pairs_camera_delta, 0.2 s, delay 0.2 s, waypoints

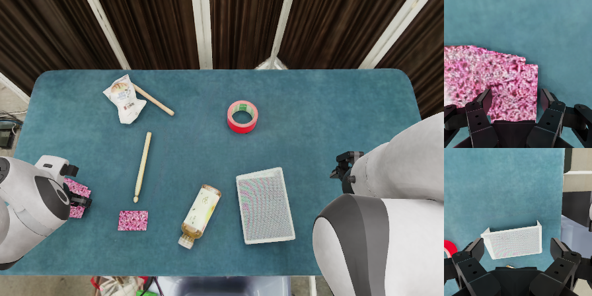R 228 101 534, 1 33 94, -4 94 -33, 85. L -442 162 818, -2 35 94, 98 19 -5, 64. Camera 844, 0 -35 -94

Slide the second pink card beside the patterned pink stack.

L: position x=+0 y=+0 z=+1 rotation rx=+0.0 ry=+0.0 rz=+0.1 grip=-40
